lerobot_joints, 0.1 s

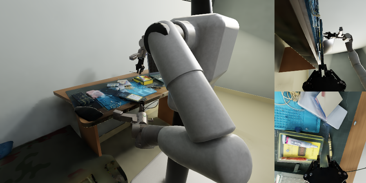R joints 96 32 -114 -55 24 12 66, 586 -248 71, 14 10 -98, 99 6 15, 22. L joints 49 18 7 -112 -77 24 -36, 245 64 11, 71 -71 3, -6 -2 100, 8. Camera -229 549 381, 66 -63 -40, -69 -72 0
{"right_j1.pos": 96.3, "right_j2.pos": 32.2, "right_j3.pos": -113.6, "right_j4.pos": -54.9, "right_j5.pos": 24.4, "right_j6.pos": 11.7, "right_j7.pos": 65.9, "right_grip.pos": 32, "left_j1.pos": 49.0, "left_j2.pos": 18.0, "left_j3.pos": 7.5, "left_j4.pos": -111.6, "left_j5.pos": -76.9, "left_j6.pos": 23.8, "left_j7.pos": -35.9, "left_grip.pos": 11}

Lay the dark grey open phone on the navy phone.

{"right_j1.pos": 92.2, "right_j2.pos": 21.8, "right_j3.pos": -115.3, "right_j4.pos": -37.6, "right_j5.pos": 21.3, "right_j6.pos": 0.7, "right_j7.pos": 67.6, "right_grip.pos": 33, "left_j1.pos": 49.0, "left_j2.pos": 18.0, "left_j3.pos": 7.5, "left_j4.pos": -111.6, "left_j5.pos": -76.9, "left_j6.pos": 23.8, "left_j7.pos": -35.9, "left_grip.pos": 0}
